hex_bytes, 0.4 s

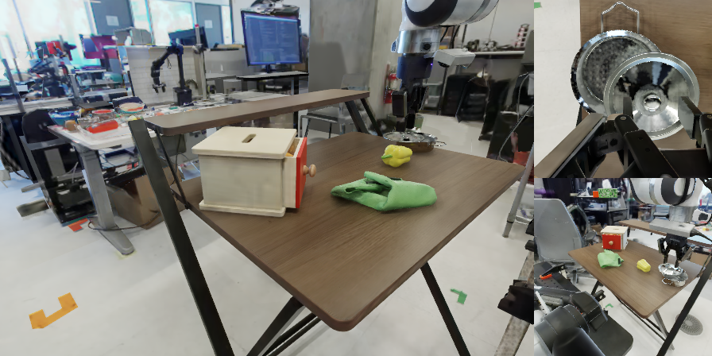R 345 184 742, 0 100 0, -73 0 -68, 46. Camera 248, -1 39 92, 100 4 0

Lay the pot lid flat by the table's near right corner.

8007FD8868008008007AD
